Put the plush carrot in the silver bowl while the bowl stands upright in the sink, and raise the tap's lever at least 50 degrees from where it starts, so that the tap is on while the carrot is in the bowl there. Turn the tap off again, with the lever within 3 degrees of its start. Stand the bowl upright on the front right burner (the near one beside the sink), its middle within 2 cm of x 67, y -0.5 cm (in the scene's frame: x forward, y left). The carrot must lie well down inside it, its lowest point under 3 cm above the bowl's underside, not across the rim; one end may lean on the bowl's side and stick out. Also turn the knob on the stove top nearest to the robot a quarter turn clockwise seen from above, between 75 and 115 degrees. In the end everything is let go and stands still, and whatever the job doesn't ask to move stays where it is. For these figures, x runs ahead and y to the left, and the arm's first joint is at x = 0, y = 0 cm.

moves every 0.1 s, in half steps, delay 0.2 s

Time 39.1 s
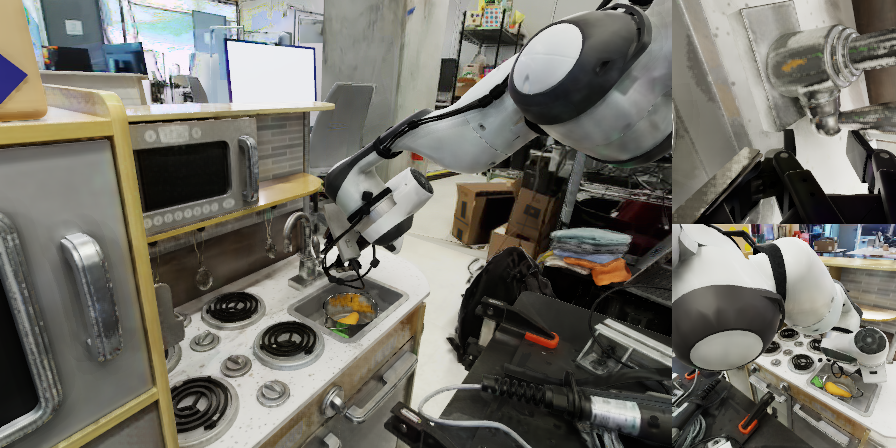C521 R498608468447574541460436565044e572500358

R432524465506482478500
R432530463504488486500
R434534461502492492500
R434538459498492496500
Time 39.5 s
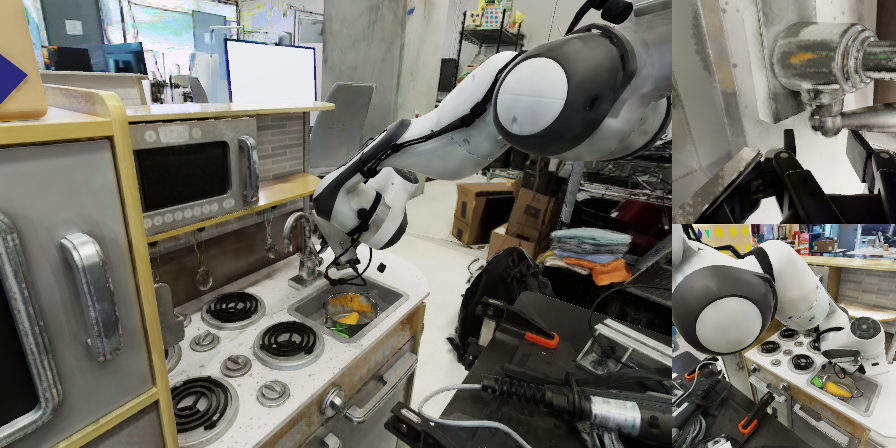C521 R497608470457579544447438558044e567503355

R438540457496490500500
R440544455494490500500
R442538452494490502500
R442532452494490500500
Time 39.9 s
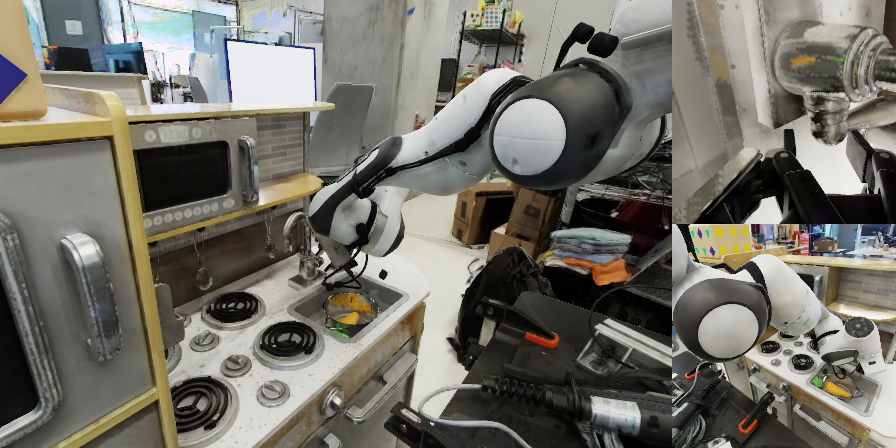C521 R496610471460579547445438557044e566509352

R458522468494490502500
R474512486492488500500
R484504498494492498500
R496496508498496496500
